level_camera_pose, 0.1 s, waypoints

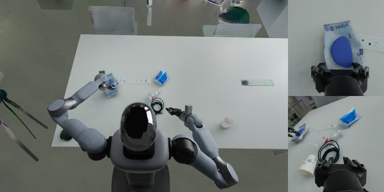R 198 1267 570, -47 64 60, 88 40 26, 32. L -300 1306 773, 0 95 31, 99 -5 16, 91. Camera 1343, 0 88 47, 100 0 0
R549817393453564560588540526032 L425827443500595531599495516091

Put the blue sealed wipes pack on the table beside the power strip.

R548819395454565561588539526032 L420826451497595532597495523080
